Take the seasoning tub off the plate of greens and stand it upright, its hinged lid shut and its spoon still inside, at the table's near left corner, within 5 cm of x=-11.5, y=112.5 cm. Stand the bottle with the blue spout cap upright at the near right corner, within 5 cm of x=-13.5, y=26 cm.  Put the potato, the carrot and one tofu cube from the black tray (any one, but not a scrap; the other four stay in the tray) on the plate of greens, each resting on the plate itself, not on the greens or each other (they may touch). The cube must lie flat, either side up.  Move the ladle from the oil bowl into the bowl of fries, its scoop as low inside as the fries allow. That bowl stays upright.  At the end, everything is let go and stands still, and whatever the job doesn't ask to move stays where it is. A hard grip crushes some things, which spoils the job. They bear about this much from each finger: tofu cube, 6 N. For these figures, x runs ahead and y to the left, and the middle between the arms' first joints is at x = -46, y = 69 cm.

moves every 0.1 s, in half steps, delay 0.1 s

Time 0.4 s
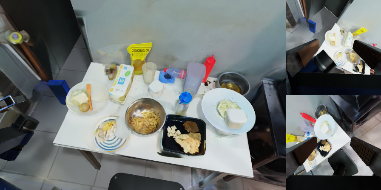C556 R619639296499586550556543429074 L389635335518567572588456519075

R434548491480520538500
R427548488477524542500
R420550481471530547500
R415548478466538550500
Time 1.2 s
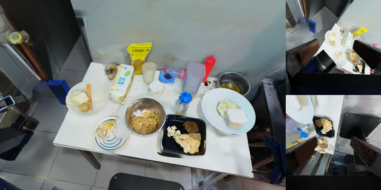C556 R584657291452584525477515404074 L388635335518567572588456519075

R438520502450568553500
R455520509446574552500
R471520519445576550500
R488524528445578546500
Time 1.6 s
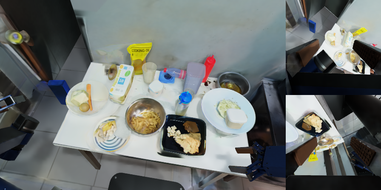C556 R572661293434570526434463434074 L388635335518567572588456519075

R508532533444580542500
R524538535445582537500
R542546532449580535500
R555550525454576530500
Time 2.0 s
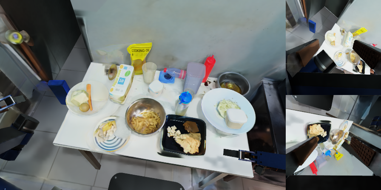C556 R576668301434563541431428501074 L388635335518567572588456519075

R566558518454576526500
R573558510461570521500
R575556502466564518500
R572552496472556513500
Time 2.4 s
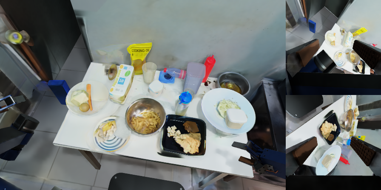C556 R591680304449568553459427554074 L388635335518567572588456519075

R563544490475548510500
R551534488481538507500
R539524490488528504500
R523514494492516503500
